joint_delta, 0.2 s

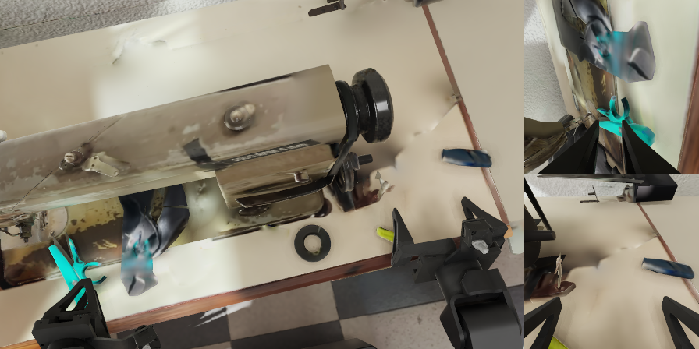R joints 5 6 -2 -104 -4 -1 32, 436 -248 39, 92 -4 -39, -3 -100 2, 99. L joints 9 -43 -29 111 -27 -36 -40, 417 249 39, 79 -4 -61, -61 7 -79, 22. Camera 371 13 677, 25 -5 -97, -19 -98 0

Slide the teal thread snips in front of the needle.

L513496508507502497501501
